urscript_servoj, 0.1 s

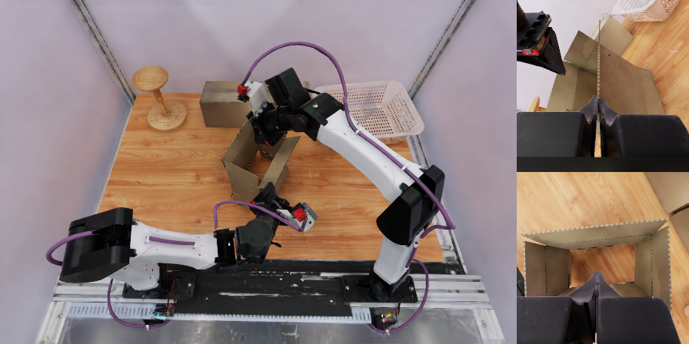R joints 40 107 107 -45 -15 -12, 348 34 251, 35 64 -68, 86 -52 -4, 0. L joints -80 85 37 43 -58 49, 216 -5 216, 93 -37 -5, -27 -55 -79, 2. Camera -117 14 859, 51 2 -86, 2 -100 -2
servoj([0.6990, 1.8609, 1.8692, -0.7938, -0.2632, -0.2086]) # right
rq_move(255) # right
servoj([-1.3923, 1.4838, 0.6394, 0.7585, -1.0053, 0.8474]) # left
rq_move(249) # left

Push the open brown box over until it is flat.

servoj([0.5459, 1.8309, 1.8315, -0.6669, -0.4134, -0.3287]) # right
rq_move(255) # left
